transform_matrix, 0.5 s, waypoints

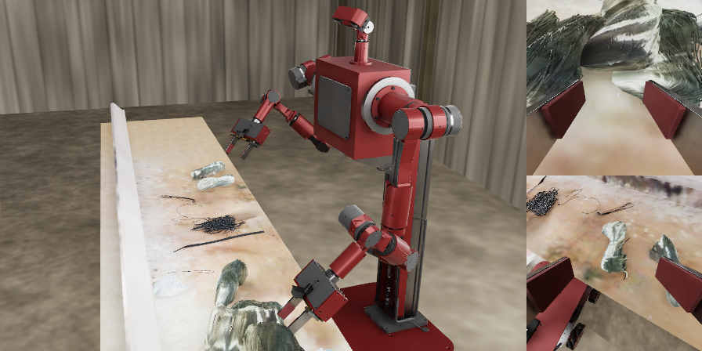R 274 -492 125, 66 27 -70, 38 -92 1, 92. L 472 556 36, 72 -6 -70, -8 -100 0, 62. Camera 942 1678 855, -32 -88 -34, -94 34 0
right matrix: 0.650 0.380 0.658 0.274 0.272 -0.925 0.265 -0.492 0.710 0.007 -0.705 0.125; gripper: 0.092
left matrix: 0.693 -0.085 0.716 0.472 -0.062 -0.996 -0.058 0.556 0.718 -0.004 -0.696 0.036; gripper: 0.062

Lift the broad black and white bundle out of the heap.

left matrix: 0.697 -0.090 0.712 0.490 -0.060 -0.996 -0.068 0.549 0.715 0.005 -0.699 0.021; gripper: 0.060
